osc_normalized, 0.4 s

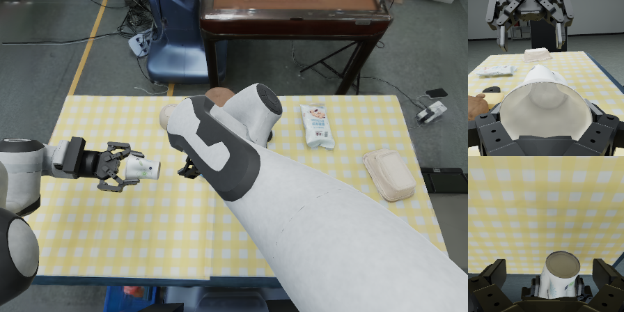R 501 75 242, 0 63 -77, -100 1 0, 85. L 485 206 205, -5 -98 -20, -100 6 -4, 67. Camera 228 -60 867, 40 -1 -92, -3 -100 0

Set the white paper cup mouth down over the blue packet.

[0.071, 0.146, -0.032, 0.076, 0.007, -0.010, -1.00, 0.121, 0.003, 0.027, -0.174, 0.034, 0.035, -0.56]
